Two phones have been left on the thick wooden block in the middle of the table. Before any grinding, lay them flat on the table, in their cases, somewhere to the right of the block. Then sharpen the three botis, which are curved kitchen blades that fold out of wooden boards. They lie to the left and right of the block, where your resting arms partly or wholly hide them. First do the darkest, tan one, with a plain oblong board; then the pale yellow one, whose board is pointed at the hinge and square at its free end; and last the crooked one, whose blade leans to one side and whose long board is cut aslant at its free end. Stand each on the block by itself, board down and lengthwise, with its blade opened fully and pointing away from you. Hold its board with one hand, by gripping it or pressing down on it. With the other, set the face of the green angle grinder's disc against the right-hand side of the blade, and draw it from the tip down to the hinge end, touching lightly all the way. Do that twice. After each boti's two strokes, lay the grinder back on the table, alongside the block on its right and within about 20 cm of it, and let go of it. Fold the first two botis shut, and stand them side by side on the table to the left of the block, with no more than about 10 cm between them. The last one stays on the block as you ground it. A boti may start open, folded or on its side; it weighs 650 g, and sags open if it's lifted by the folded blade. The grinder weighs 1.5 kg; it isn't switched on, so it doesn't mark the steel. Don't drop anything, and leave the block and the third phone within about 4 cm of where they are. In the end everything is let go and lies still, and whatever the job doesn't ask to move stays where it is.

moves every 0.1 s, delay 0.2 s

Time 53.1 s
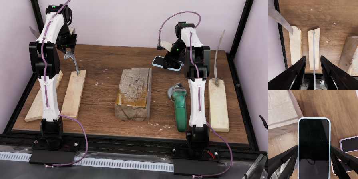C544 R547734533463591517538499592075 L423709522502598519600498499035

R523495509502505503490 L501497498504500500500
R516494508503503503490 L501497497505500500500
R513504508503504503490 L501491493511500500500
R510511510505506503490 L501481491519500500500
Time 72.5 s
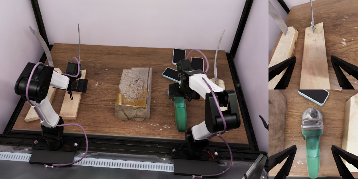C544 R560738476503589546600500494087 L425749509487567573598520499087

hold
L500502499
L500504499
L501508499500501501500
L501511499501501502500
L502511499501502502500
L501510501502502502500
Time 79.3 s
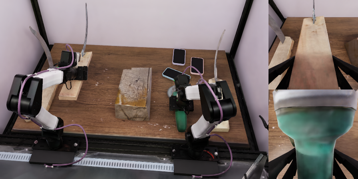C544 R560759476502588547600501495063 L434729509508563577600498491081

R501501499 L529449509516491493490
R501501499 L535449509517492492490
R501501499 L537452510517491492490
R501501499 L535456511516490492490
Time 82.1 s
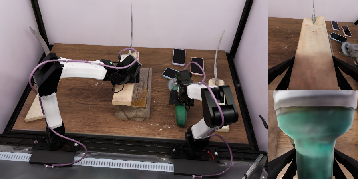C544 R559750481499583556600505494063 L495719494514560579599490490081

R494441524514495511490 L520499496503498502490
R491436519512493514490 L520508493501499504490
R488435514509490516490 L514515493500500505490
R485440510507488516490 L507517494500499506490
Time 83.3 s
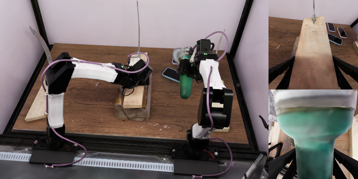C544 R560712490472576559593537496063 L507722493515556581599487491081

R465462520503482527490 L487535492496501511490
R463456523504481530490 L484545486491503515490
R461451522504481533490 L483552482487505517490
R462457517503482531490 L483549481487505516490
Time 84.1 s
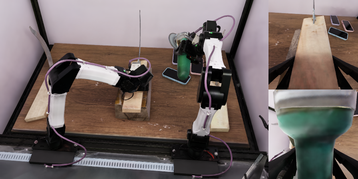C544 R556697503448568552579561499063 L506731492513562577599493490081

R461448510499480539490 L486526488494502510490
R460447511495480543490 L486526488494502510490
R461447513494480545490 L487524489494502510490
R462449510492480547490 L490518492495502508490
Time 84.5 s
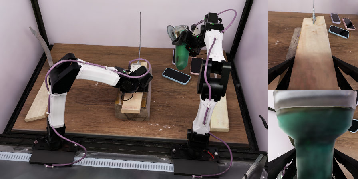C544 R552690511436560548568573498063 L505733491512563576599494489081

R463449506489480548490 L491515493496501506490
R464447507488480549490 L492515494496501506490
R465444508488480549490 L492514494496501506490
R465443510488480548490 L492513494495501506490
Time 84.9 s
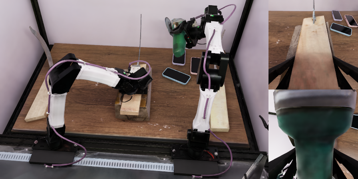C544 R549684521424549543550586490063 L504734490511564576599496489081

R466442513490479546490 L492513494495501505490
R464444516495482541490 L493512495496501504490
R465448514499483536490 L494512495496500504490
R465452508502482530490 L495510496496500503490
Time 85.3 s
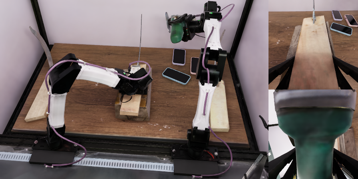C544 R547679533416535542525593473063 L504734490511564576599497488081

R467459497504480524490 L495509496496500503490
R466466489505479517490 L495508496496500502490
R466476483506479511490 L495506497497499502490
R466486482505480507490 L497503499
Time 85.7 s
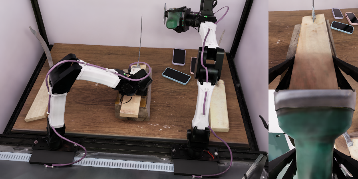C544 R543672544413517547500594466063 L504736489510565575599499487081

R469491484505482505490 L498501500
R473492485506484503490 L498501500
R479489484509485503490 L498501500
R483485483511486502490 L498501500
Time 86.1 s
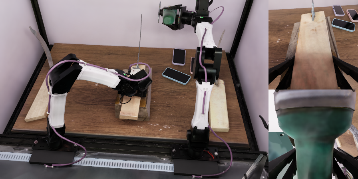C544 R537670545411513543495592461063 L503737489510566574599500487081

R488482482513487502490 L498501500
R489481483514487501490 L498501500
R489482483514487501490 L498501500
R489482482514487501490
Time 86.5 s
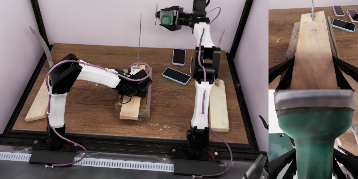C544 R535672545410514541495591458063 L503737489510567574599500487081

R489482483513487501490
R489483483513487501490
R490485483511488501490
R492486485509489501490
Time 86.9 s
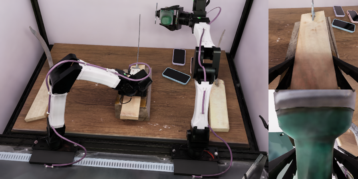C544 R534671545409513540495592461063 L503737489510567574599499488081

R494488489508492501490
R496489492507494501490
R498490496506497501490
R499492498505499500490
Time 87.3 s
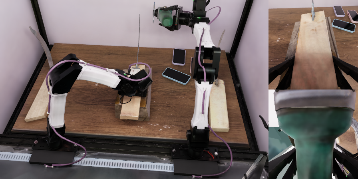C544 R533669542406510533497593465063 L503737489509567574599499488081

R500494500503501500490
R501496502
R502496502
R502496502
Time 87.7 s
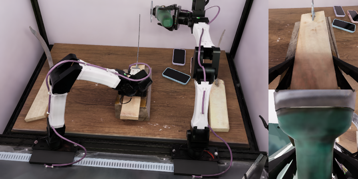C544 R531668540405508530498594467063 L503737489509566574599499488081

R502496503
R502496502
R502499502502502500490
R502502502503502499490
R502505502503502499490
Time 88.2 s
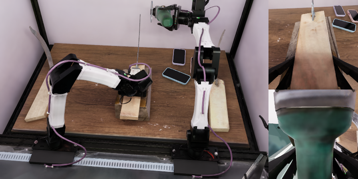C544 R531668540405508530498594466063 L503737488509566574599500488081

R502509502503502499490
R502509502
R502505501502502499490
R502499500504502499490
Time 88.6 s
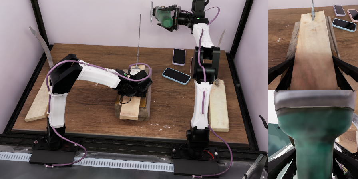C544 R531670541405508530497594466063 L503737488509567574599500488081

R502495499505501499490
R501495499505501499490
R501495499504501499490
R501496499504501499490
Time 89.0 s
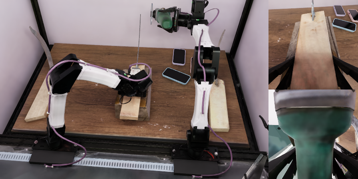C544 R531671541405509530497594465063 L503737488509567574599500488081

R501496499504501499490
R501496499504501500490
R501495498504500500490
R501494499504500500490
R501493500504500500490
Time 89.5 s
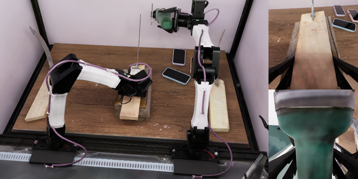C544 R531672541405509531497594465063 L503737488509566574599500488081

R501494500503500500490
R501494500503500500490
R501494500503500500490
R498495500503501500490
R496496500503502499490
R489494500505504499490
R483493501507507498490
R475493501508508498490
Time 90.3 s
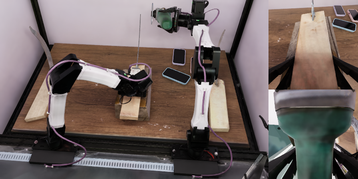C544 R532671540406509532497594467063 L503737488509566574599500488081

R471492502509509499490
R469492504509507499490
R472491506509507500490
R478491510508507500490
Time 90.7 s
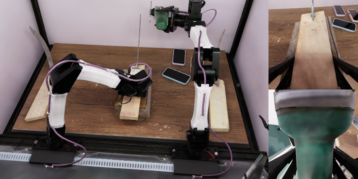C544 R526669539408510538498596471063 L503737488509566574599500488081

R483492512508507501490
R486492513507507501490
R486491513508506501490
R483491511508505501490
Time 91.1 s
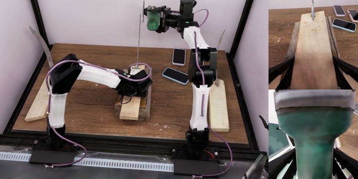C544 R518669538409510540498596473063 L503737488509566574599500488081

R482490511508504501490
R485493509508503502490
R488495508508503502490
R492502506508503502490
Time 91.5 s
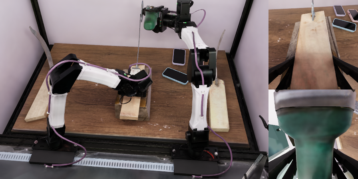C544 R515669539410510542498596472063 L503737488509566574599500488081

R493510503507503502490
R493517500505503503490
R494517499505503503490
R493519498503502503490
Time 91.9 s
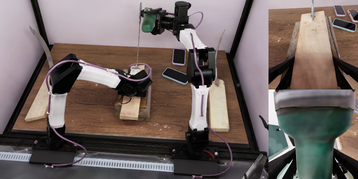C544 R514672538410510542498596473063 L503737488509566574599500488081

R493522499501502503490
R493525499500502503490
R492528498498502503490
R492529497496502503490
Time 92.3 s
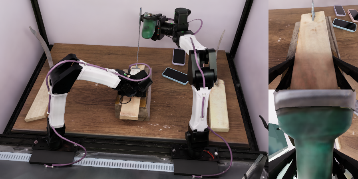C544 R514677535410508542497597474063 L503737488509566574599500488081

R492528496496502503490
R492526495496502503490
R492524493496502503490
R492519491497502503490
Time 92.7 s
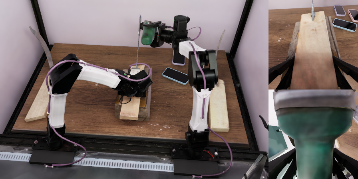C544 R513686531409510541496595468063 L503737488508566574599501488081

R492516490497502503490
R492511488498502504490
R491509487499502504490
R491505485500502504490
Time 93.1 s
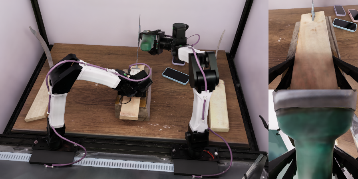C544 R512693526409513540495591459063 L502737488508566574599501488081

R491501485501502504490
R491497484501501504490
R491496484502501504490
R491496487502501503490
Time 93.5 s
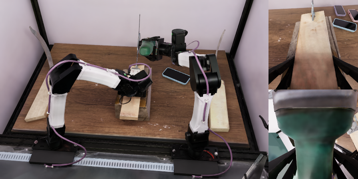C544 R512698519410515540493587452063 L502737488508566574599501488081

R491498490502501503490
R494499495502501503490
R496502498502501503490
R506505500501501502490 L502500501
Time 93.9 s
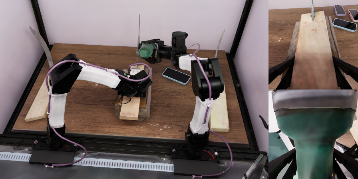C544 R511696513410515540492586450063 L502737488508566574599501488081

R516506501 L502500501
R522503508504500500490
R527499516506499500490
R521493530510499499490
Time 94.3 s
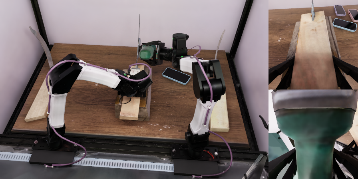C544 R513697510410515540491585448063 L502737488508566574599501488081

R512487540513498498490 L502500501
R502485541514496498490
R499479548516495497490 L502500501
R501480551516495496490 L502500501
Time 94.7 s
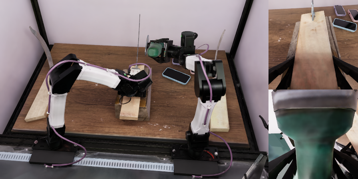C544 R521694515411514543490587452063 L502737488508566574599501488081

R505476551514494496490 L502500501
R508473551513494496490
R510473544509494496490
R509475537507493497490
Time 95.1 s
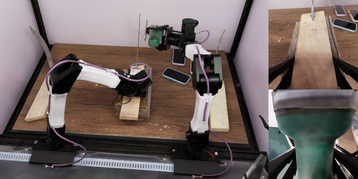C544 R521683526409509540494593464063 L502737488508566574599501488081

R506483531504492497490
R503493526501492498490 L502500501
R501506523498493498490 L502500501
R500517522495495498490
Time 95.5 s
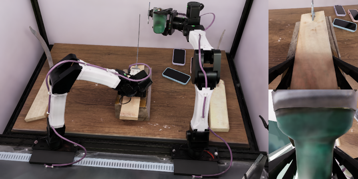C544 R525667534407507537497597476063 L502737488508566574599501488081

R500525521494496499490
R500528521494498499490
R500528520495499499490
R500525520496499499490 L502500501
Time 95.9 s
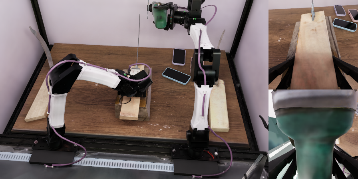C544 R525663534406507532500597476063 L502737488508566574599501488081

R500522519
R500521520
R500520518 L502500501
R500519514 L502500501
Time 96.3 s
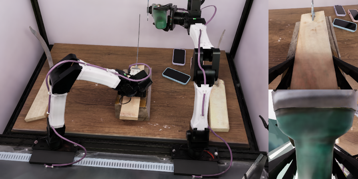C544 R525665535406509532500597474063 L502737488508566574599501488081

R500514509 L502500501
R500506504 L502500501
R500498499
R500491497 L502500501
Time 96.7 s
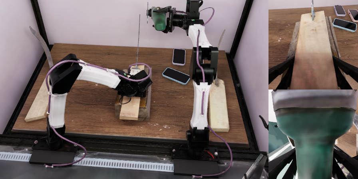C544 R525671540406510531501596471063 L502737488508566574599501488081

R500490496503500501490
R500490496503500501490 L502500501
R500491496
R500492497
R500492497
R500492497503500500490 L502500501
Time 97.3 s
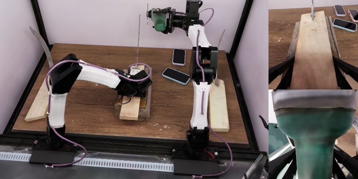C544 R525672540406511531501595470063 L502737488508566574599501488081

R500492497504500500490 L502500501
R497492497505501500490 L502500501
R494493498505503500490 L502500501
R488490498507506499490
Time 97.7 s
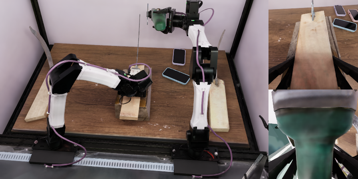C544 R525672540406511531500595469063 L502737488508566574599501488081

R482487498509508499490
R478486500510508499490 L502500501
R476485502510507499490 L502500501
R476486503510505500490
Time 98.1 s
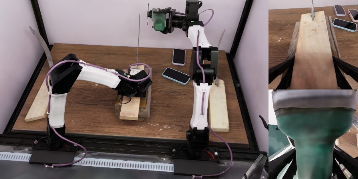C544 R524672540407511535499595469063 L502737488508566574599501488081

R480488506509505500490 L502500501
R482490507509505500490 L502500501
R484490509509506500490 L502500501
R487491510509506500490 L502500501
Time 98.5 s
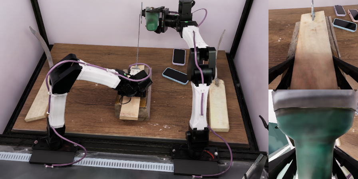C544 R516670538407510534500596471063 L502737488508566574599501488081

R487492509509506500490
R490497506508505501490
R491502504508505501490 L502500501
R492510500507504501490 L502499501
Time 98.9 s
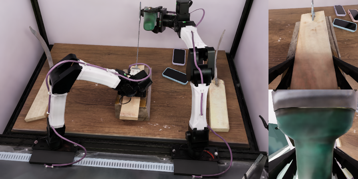C544 R514670539408510537499596471063 L502737488508567574599500488081

R492514497506503501490 L501500501
R491521495503503502490
R491525495501503502490
R491529495499503502490
